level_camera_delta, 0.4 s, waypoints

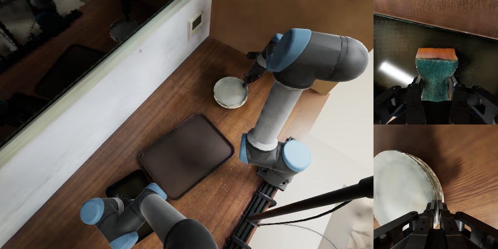R 322 1009 749, -35 93 -15, 84 38 38, 4. L -221 1029 123, 27 95 17, -69 7 72, 39. Camera 1065, 0 89 45, 100 0 0

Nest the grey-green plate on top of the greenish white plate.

R501498501500500500518 L500500500500500500533
